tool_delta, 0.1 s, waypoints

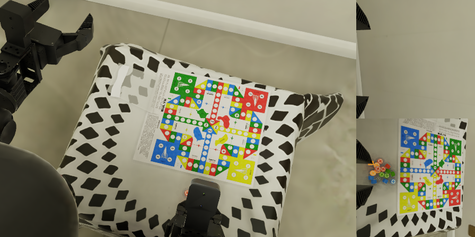R 41 880 150, 11 82 56, 98 2 -22, 33. L -219 784 554, 37 27 89, 92 0 -39, 94. Camera 967, 0 93 36, 100 0 0

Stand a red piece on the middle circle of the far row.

R497495510500499499499
